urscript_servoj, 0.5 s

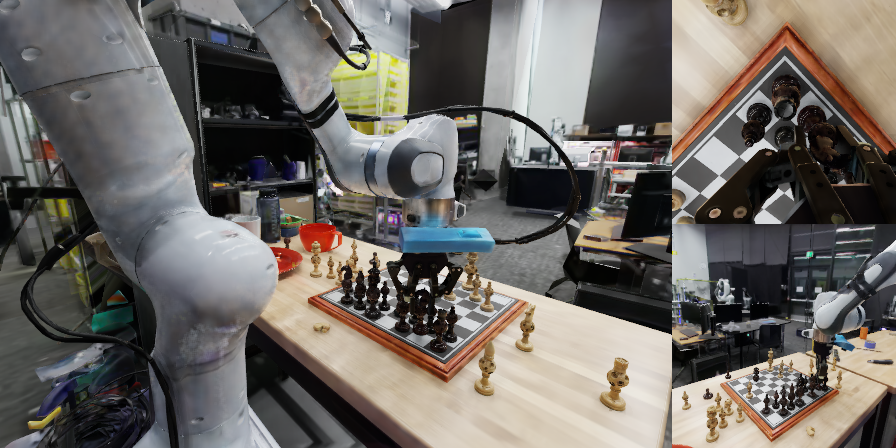R joints 6 -19 -17 -156 -8 137 -50, 380 -72 84, -1 -1 -100, -72 70 0, 28. Camera -109 -381 387, 65 72 -24, 75 -67 0
servoj([0.1035, -0.3336, -0.2986, -2.7150, -0.1471, 2.3930, -0.8707])
rq_move(170)

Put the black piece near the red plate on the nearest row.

servoj([0.1062, -0.3170, -0.3082, -2.7344, -0.1320, 2.4385, -0.8843])
rq_move(253)
